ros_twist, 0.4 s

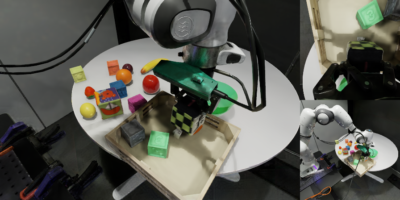R 552 -290 101, -2 1 -100, 5 100 1, 68. Camera 210 -436 461, 56 50 -66, 64 -77 -2

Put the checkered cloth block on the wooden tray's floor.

twist: {linear: {x: 0.000, y: 0.000, z: -0.041}, angular: {x: 0.00, y: 0.00, z: 0.00}}
gripper: {position: 0.028}
